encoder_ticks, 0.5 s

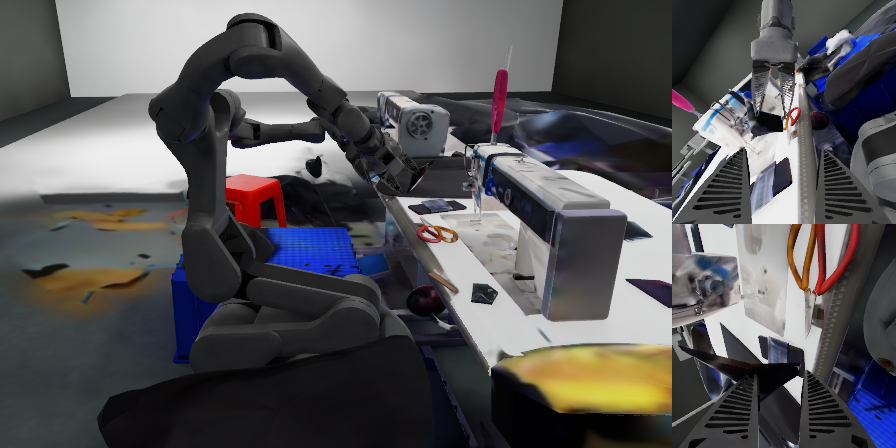R joints 52 -36 -135 -126 -122 20 -1, 556 85 113, 51 57 -65, -68 -20 -71, 58. L joints 118 61 -35 -112 -27 -21 -53, 472 225 109, 55 -79 -28, -69 -23 -68, 91. Camera 518 -1419 529, -11 93 -34, 99 11 0
2634,1640,510,613,663,2273,2039,58,3396,2741,1649,773,1742,1810,1446,91

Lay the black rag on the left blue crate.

2638,1640,510,611,667,2275,2041,52,3145,2882,1935,770,1748,1885,1585,92
